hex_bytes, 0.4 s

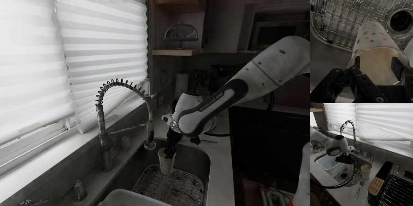R 56 514 602, -29 96 3, -6 1 -100, 51. Camera 558, 0 36 93, 100 0 0

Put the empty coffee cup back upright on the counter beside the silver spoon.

9E478661182C7FE8AF639
